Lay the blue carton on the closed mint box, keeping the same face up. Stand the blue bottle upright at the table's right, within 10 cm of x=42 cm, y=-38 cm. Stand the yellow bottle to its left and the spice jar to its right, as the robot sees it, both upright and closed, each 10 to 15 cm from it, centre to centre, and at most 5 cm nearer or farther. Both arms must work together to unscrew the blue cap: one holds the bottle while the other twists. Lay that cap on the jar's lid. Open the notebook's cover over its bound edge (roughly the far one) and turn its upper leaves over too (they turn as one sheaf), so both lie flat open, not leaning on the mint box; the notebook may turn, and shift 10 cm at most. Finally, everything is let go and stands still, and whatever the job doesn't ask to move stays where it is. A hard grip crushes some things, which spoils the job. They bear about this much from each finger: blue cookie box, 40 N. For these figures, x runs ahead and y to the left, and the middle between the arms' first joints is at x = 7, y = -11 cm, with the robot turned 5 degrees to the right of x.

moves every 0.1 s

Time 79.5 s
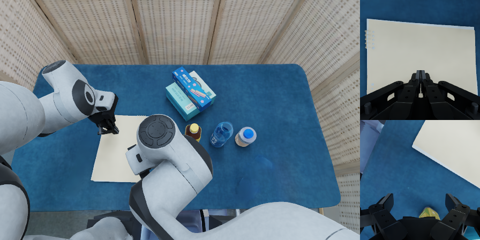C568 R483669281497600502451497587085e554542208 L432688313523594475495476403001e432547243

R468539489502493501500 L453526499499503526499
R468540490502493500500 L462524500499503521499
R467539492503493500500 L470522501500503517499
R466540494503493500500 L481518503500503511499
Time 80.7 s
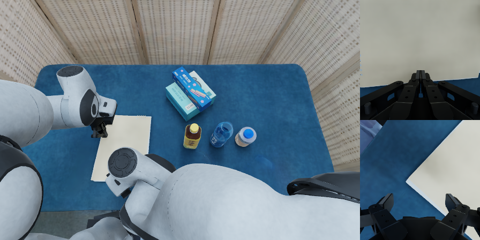C568 R462696272497600503433496574085e532549231 L420695312499596474498474404001e433549247

R487513500 L499500503
R490510501502499502500 L499498504
R490509501 L499497503
R490509500502499502500 L500498501
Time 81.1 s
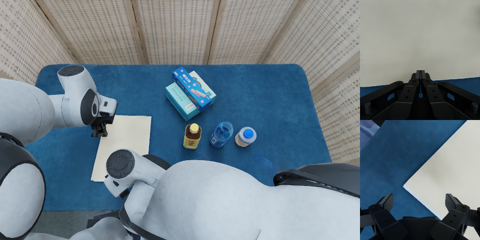C568 R460698272497600503431495573085e529551234 L420695313499597474498474403001e433549248

R490510500
R490509500 L501499498
R492507500 L501499498
R494505501 L501499498
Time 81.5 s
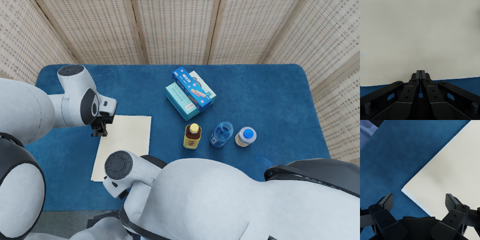C568 R459700272497600503431495572085e527552235 L420695313499597474498474403001e433549248

R495503501 L501499498
R496502501 L501499498
R496501501 L501499498
R497501500
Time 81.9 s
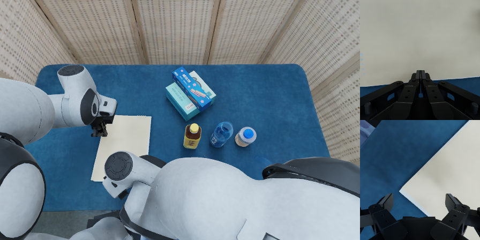C568 R458701272496600505431494572085e527553235 L420695313499596474498474404001e433549248

R498501500
hold
hold
hold
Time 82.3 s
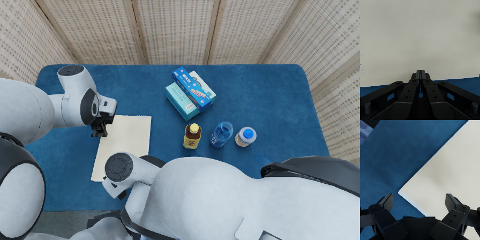C568 R458701272495600505431493573085e527553236 L420695312499596473498473404001e433549248

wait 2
R501503500 L501503500
R501507500500499500500 L501507499
R501512500 L502513499
R501517500 L503519498500499499499
R500517501 L502520499
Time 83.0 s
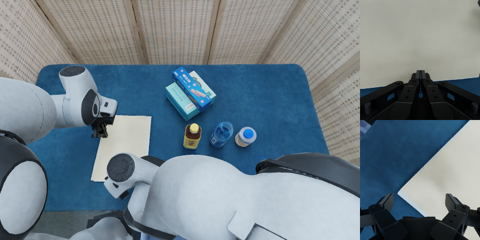C568 R458704272495600505431493572085e525554237 L420696311498596472498472404001e433549249

R498515501 L502520501
R497512502 L502518503
R495510503 L501517504503499499499
R495508504 L501516505503499499499
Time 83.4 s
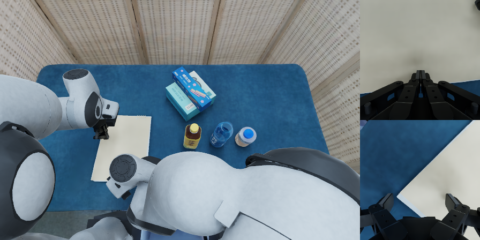C568 R458708272495600505431493572085e523556239 L420700311498596471498471404001e434551252

R495506504 L501515504503499499499
R496504503 L501515504503499498499
R496503502 L501516503503499498499
R497501502 L501517502503499498499
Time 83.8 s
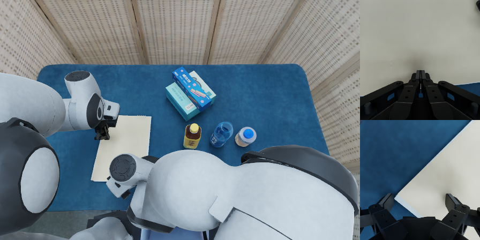C568 R458709272495600505431493572085e522557240 L420702311498596472499472404001e435552253

R497501502 L500517500502499498499
R497500502 L500515500
R498500502 L500515499502500498499
R498500501 L500515499503500498499
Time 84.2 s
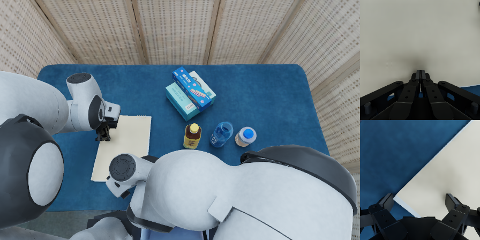C568 R457709273495600505431493572085e522557240 L420704310498596471499471404001e435552255

L500515499503500498499
L500517498503500498499
L500519498503500498499
L500518498503501498499
L500518498503501498499
L500518498503501498499
L500518498503501498499
L500518498503501498499
L500518498503501498499
L500518498503501499499
L500518498503501499499
R500502500 L500518498503501499499
R500503500 L500518498503501499499
R501503499 L500518498503501499499
R501504499 L500518498503501499499
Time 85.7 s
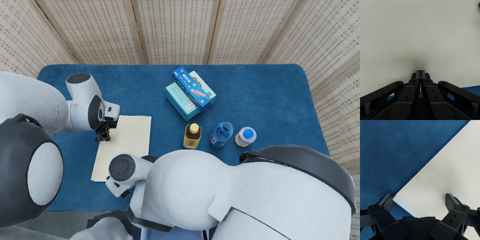C568 R457709273495600505431493572085e521557240 L420704310498596471499471404001e435552255

R501504499 L500518498503501499499
R500503500 L500518498503501499499
R500503500 L500518498503501499499
R500503500 L500518498503501499499
R500503500 L500518498503501499499
R500503500 L500518498503501499499
R500503500 L500518498503501499499
R500503500 L500518498503501499499
R501503500 L500518498503501499499
R502504500 L500518498503501499499
R503504500 L500518498503501499499
R504504499 L500518498503501499499
R504504500 L500518498503501499499
R504504499 L500518498503501499499
R504504499 L500518498503501499499
R504504500 L500518498503501499499
R504504500 L500518498503501499499
R504504500 L500518498503501499499
R504504499 L500518498503501499499
R504504499 L500518498503501499499
R504501499 L500518498503501499499
R505497498 L500518498503501499499
R507493497 L500518498503501499499
R508488496 L500518498503501499499
R508490496 L500518498503501499499
R508493496 L500518498503501499499
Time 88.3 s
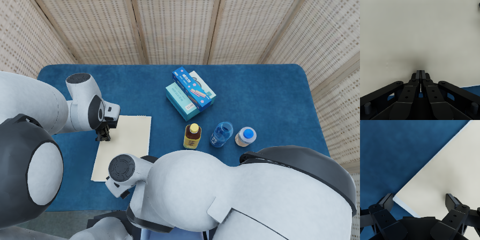C568 R457709273495600506431493572085e521557240 L420704310498596471499471404001e435552255

R508497496 L500518498503501499499
R508500496 L500518498503501499499
R507502497 L500518498503501499499
R506504497 L500518498503501499499
R506505498 L500518498503501499499
R506506498 L500518498503501499499
R505506498 L500518498503501499499
R505505499 L500518498503501499499
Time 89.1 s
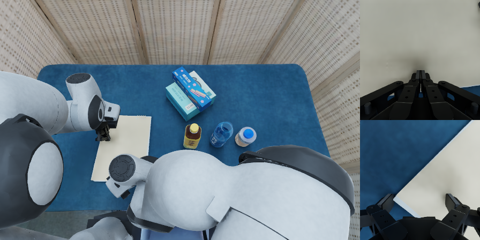C568 R457709273495600505431493572085e521557240 L420704310498596471499471404001e435552255

R505504499 L500518498503501499499
R505504499 L500518498503501499499
R505504499 L500518498503501499499
R505504499 L500518498503501499499
R505504499 L500518498503501499499
R505504499 L500518498503501499499
R503504501 L500518498503501499499
R501504503 L500518498503501499499
R498503506 L500518498503501499499
R495502509 L500518498503501499499
R492502512 L500518498503501499499
R490502515 L500518498503501499499
R488500516 L500518498503501499499
R486500518 L500518498503501499499
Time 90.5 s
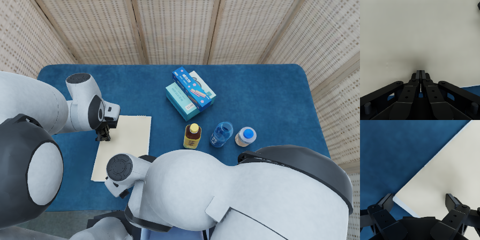C568 R457709273497600505431494572085e521557240 L420704310498596471499471404001e435552255

R488497517501499503500 L500518498503501499499
R489494515502500504500 L500518498503501499499
R491491514503500506500 L500518498503501499499
R492487512504500506500 L500518498503501499499
R493484511504500507500 L500518498503501499499
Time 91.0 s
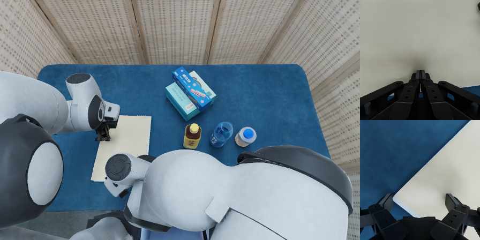C568 R457709273498600505431494572085e521557240 L420704310498596471499471404001e435552255

R495481510505500508500 L500518498503501499499
R496477510508500511500 L500518498503501499499
R496473509511500513500 L500518498503501499499
R497470508513500514500 L500518497503501499499
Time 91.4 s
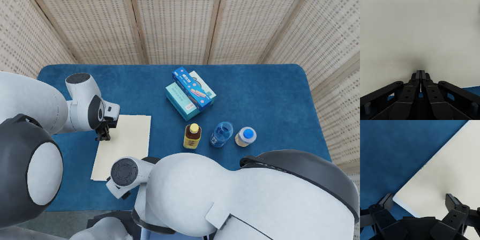C568 R457708274491599511431486571085e520557237 L420704311498596472499472404001e435552255

R499468507514500515500 L501518495
R499469506512500514500 L501518494
R499470505510500513500 L501518494
R499470505510500513500 L501518494
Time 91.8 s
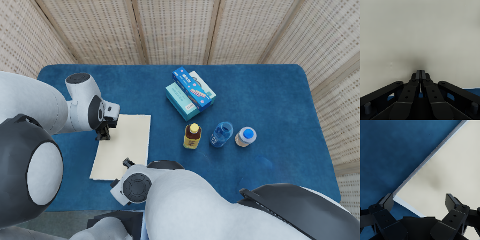C568 R457703275480595523433470568085e517555227 L420704311498596473499473404001e435552255

R499470506511501514500 L501518494
R499472506512501515500e475508441 L501518494
R498475508512501514500e474512447 L501518494
R498478509512501513500 L501518494
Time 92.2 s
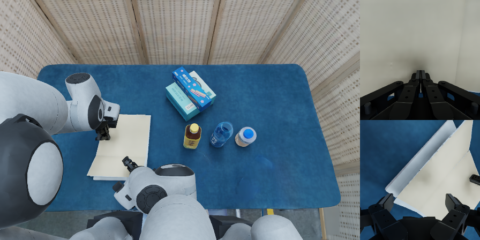C568 R456694276468589533438454563085e513556213 L420704311498596473499473404001e435552255

R498483511509502509500 L501518494
R501486514506502506500 L501518494
R505490516501509504500 L501518494
R508493517497515503500 L501518494
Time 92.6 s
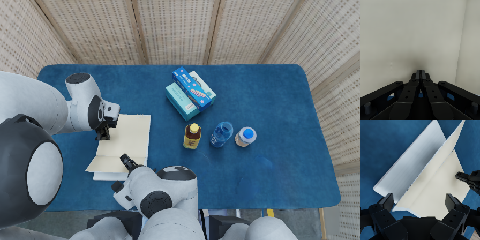C568 R454690280464585539443447562085e509558207 L420704311498596473499473404001e435552255

R509495516494522503500 L501518494
R510497513491525502500 L501519494
R510497510489527503500 L501519494
R509497508488528503500 L501519493
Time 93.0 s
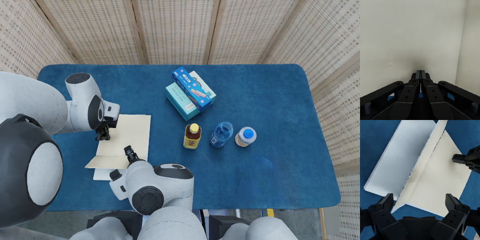C568 R456690285472586542459449576085e512556208 L420704311498596473499473404001e435552255

R509497507487528504500 L501519493
R508497507487528504500 L501519493
R508497506488525504500 L501519493
R508497504489522504500 L501519493
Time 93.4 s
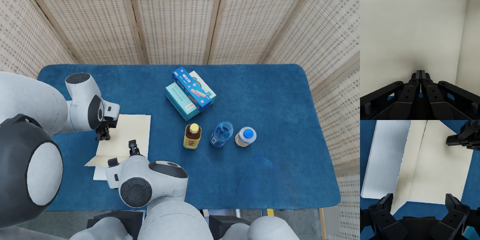C568 R457689289481589541481456588085e515554211 L420704311498596473499473404001e435552255

R507498498491516504472 L501519493
R506498492492512503472 L501519493
R506499487492510503460 L501519493
R506499485492509503460 L501519493
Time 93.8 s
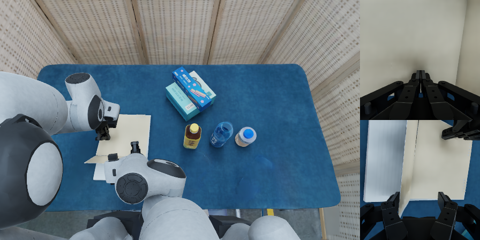C568 R457689289483591539492459591056e518552213 L420704311498596473499473404001e435552255

R506499485493508503467 L501519493
R506499484493507503460 L501519493
R507499483493507503460 L501519493
R506498487494506503468 L501519493
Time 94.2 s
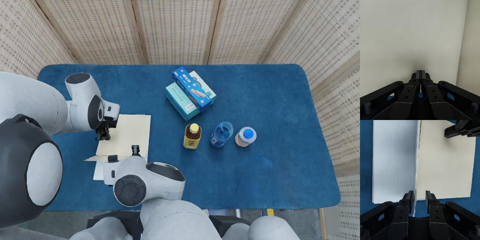C568 R457689285484592537497462593017e519552213 L420704311498596473499473404001e435552255

R506498491495505503478 L501519493
R506497495496503502488 L501519493
R506497497497502502495 L501519493
R506497497497502502495 L501519493
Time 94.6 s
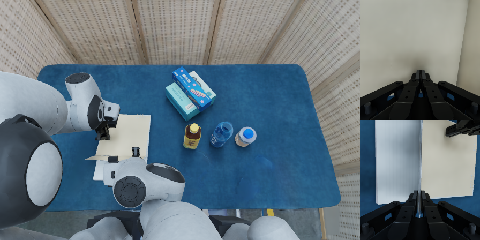C568 R457689284484592536500463593005e520551213 L420704311498596473499473404001e435552255

R506497497497501502495 L501519493
R506497496497501501495 L501519493
R506498496 L501519493
R506500496 L501519493
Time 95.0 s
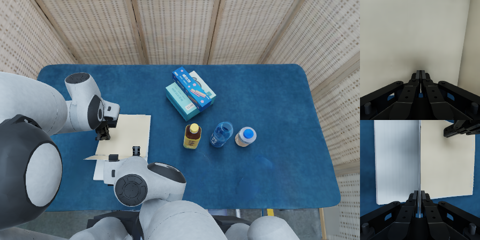C568 R457688285483592535502464593005e521551213 L420704311498596473500473404001e435552255

R506501496 L501520493
R506503496 L501520493
R506504495 L501520493
R506505495 L501520493
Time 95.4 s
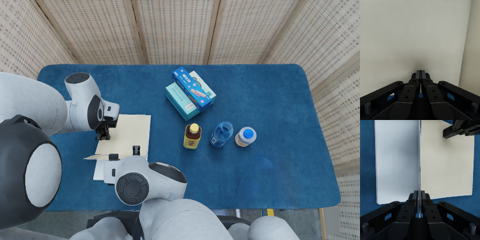C568 R457687285482592535502465594005e523550214 L420704311498596473500473404001e434552254

R506505495 L501520493
R506505495 L501520493
R506505495 L502507496
R506505495 L503494499
R506506495 L493486501
R505505496 L483478502
R502504498 L469476502
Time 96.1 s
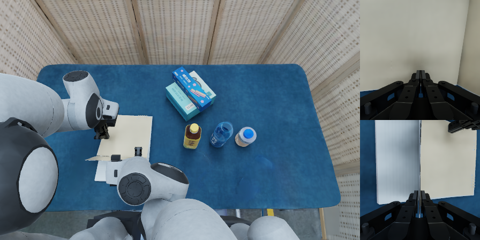C568 R459688283483593533502466594005e523550214 L419701312498596473499473404001e434551253

R499502500 L459478500
R498497503499499499495 L453481499
R498493505498499499495 L452485497
R498482511495500500495 L453486497
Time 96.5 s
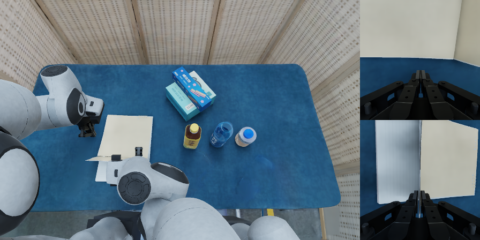C568 R460688283484593532501468595005e525549215 L406695312498597474501474403001e430550249

R497472516493500501495 L454487498
R496462520492500501495 L455487499500502498499
R495455523491500502495 L455487499500502498499
R495451524492500503495 L455487499500503498499
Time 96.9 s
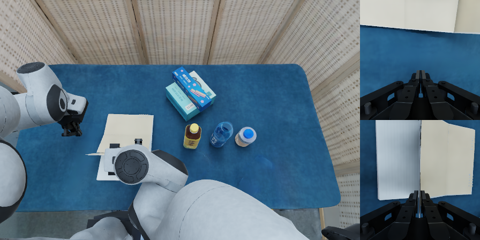C568 R461680288485596524501476597005e536546221 L393691312499597474501474403001e427549248

R494451523494500503495 L454487499500503499499
R494452524495500502495 L459489499500503499499
R494454525496500502495 L464491500
R495455528497500501495 L476495500500503499499
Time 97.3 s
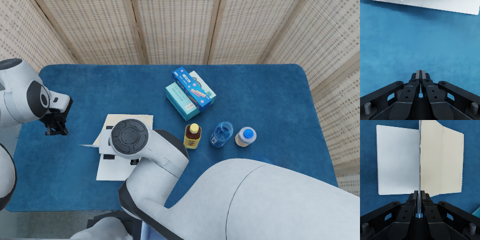C568 R460667293484597517501483599005e547544224 L381687312499597474501474403001e424549248

R495457531497500501495 L486499500500503499499
R496459533497500501495 L493502499499503499499
R496460535498500501495 L496503499499503499499
R496463539498500501495 L496503499499503499499
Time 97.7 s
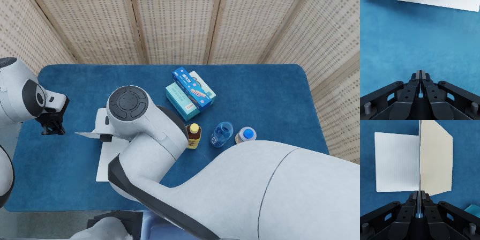C568 R460656301483598512501488599005e552544225 L380687312499597474501474403001e424549248

R496466541498501500495 L496503500500503499499
R495469543498501500495 L496503500
R494473545499501499495 L496503500
R493478545500501498495 L497502500
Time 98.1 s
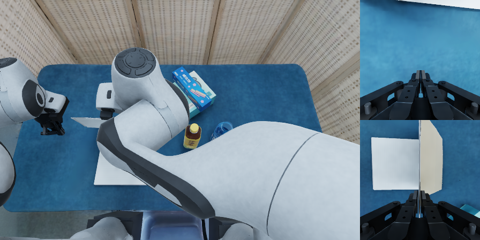C568 R461648310480598505501495600005e550544226 L379687311499596474498474404001e424550248

R493482545501501497495
R493485545502501496495
R494488545503501495495
R495490544503502495495e452512503 L501500501
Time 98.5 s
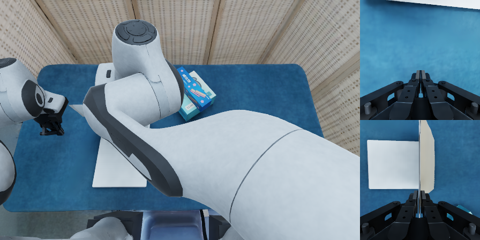C568 R461643318479598502500498600005e541545225 L378687311499596473498473404001e423550249

R496492543503502495495e456513506 L502500501
R496495540503501496495 L502500501
R496497538502501496495
R495498537502501496529
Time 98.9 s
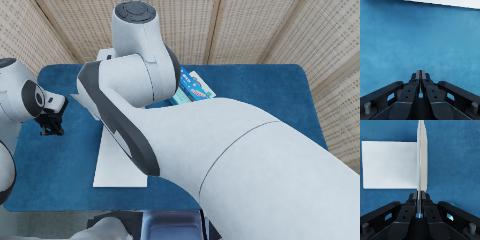C568 R461641326480598501501499600006e534547226 L378687311499596473498473404001e423550249

R495499537502501496529
R494501538503501496526
R495503538502501496517
R495505538502501496507
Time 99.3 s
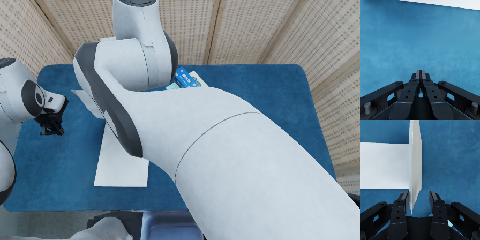C568 R461639333480598500501500600034e528550229 L378687312499597474499474403001e423550249

R495506539502501496500
R495507539502501496500
R495507539502501496500
R495509540502501496500
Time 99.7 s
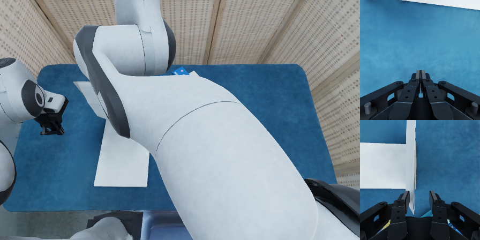C568 R461639340480598500501500600033e522554233 L378687312499597474499474403001e423550249

R495511541502501496500
R495515543503501496500
R495518545503501496500
R495521546503501496500e477531533
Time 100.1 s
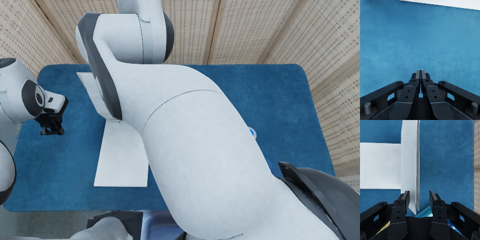C568 R461641349480598501501499600033e518558238 L379687312499597474498474403001e423550249

R495523547503501496500e479532535
R495525545503501497500
R495525542503501497500
R494523535503500497500
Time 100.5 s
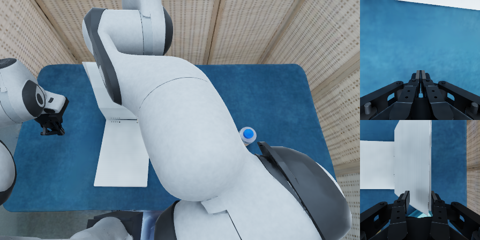C568 R462645358480598503501498600033e515564245 L379688312499597474498474403001e423550249

R494522531503500497500
R493520527503500497500
R494519525503501497500
R494517523503501498500
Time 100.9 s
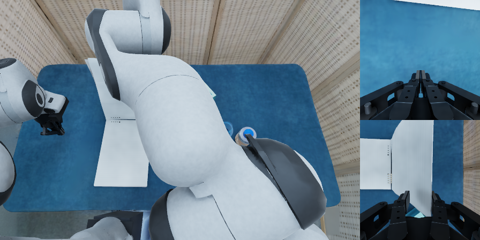C568 R461649363481598504501496600033e513568248 L379687312499597474498474403001e423550248

R495516522503501498500
R495514520503501498500
R495514520503501498500
R495515520503500498500
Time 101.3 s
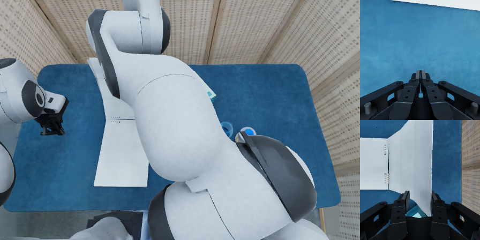C568 R461650365482598504501496600033e512569250 L379687312500597474498474403001e423550248

R495515520503500499500
R495514518503501499500
R495513517503501498500
R495511515503501498500
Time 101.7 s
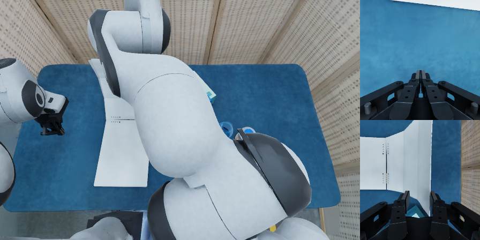C568 R461651366482598504501496600033e511571251 L379687312500597474498474403001e423550248

R494510514503501498500
R495510514503501499500
R495510514503501499500
R496510512
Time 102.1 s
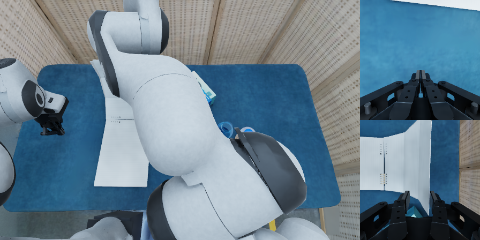C568 R461652368482598506501494600033e511572252 L379687312500597474498474403001e423550248

R497508509
R498504505
R498499502
R499497500
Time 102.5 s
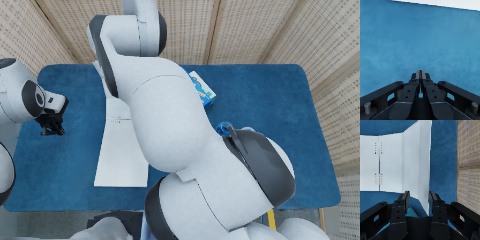C568 R460655370483598507500493600033e510574253 L379687312500597474498474403001e423550248

R500496499
R501497498
R501499498
R501499497
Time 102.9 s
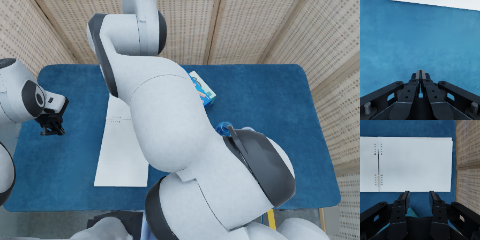C568 R460654370483598508501492600033e510574253 L379687312500597474498474403001e423550248

R501499497
R501499497
R501499497
R501499497
